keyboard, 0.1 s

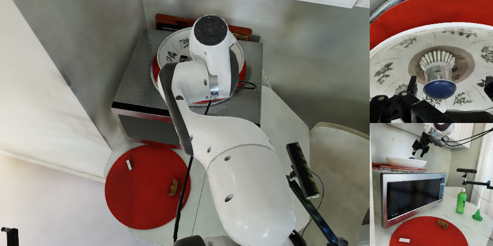R 54 622 583, 1 87 50, -100 -3 7, 84. Camera 1039, 0 86 51, 100 0 0

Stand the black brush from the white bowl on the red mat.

> a1 f1 s1
